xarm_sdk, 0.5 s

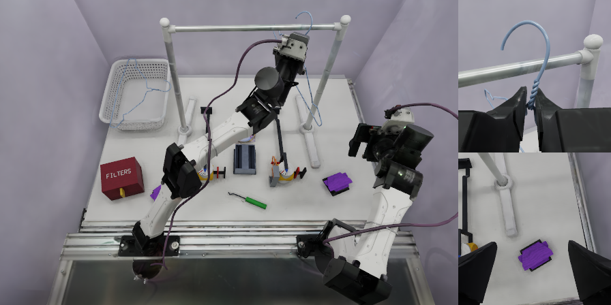R 244 -383 275, 86 -11 -50, -13 -99 0, 86. L 443 -162 483, 81 -39 44, -44 -90 1, 12. Camera -177 35 956, 50 0 -87, 0 -100 0
right.set_servo_cartesian([244.0, -382.9, 274.6, -179.7, -60.3, -7.5])
right.set_gripper_position(850)
left.set_servo_cartesian([443.2, -162.2, 482.7, 1.5, -63.8, 152.9])
left.set_gripper_position(120)

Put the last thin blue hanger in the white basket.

right.set_servo_cartesian([244.0, -382.8, 274.7, -179.7, -60.3, -7.5])
left.set_servo_cartesian([442.2, -160.1, 487.2, 1.4, -63.4, 153.9])
left.set_gripper_position(0)
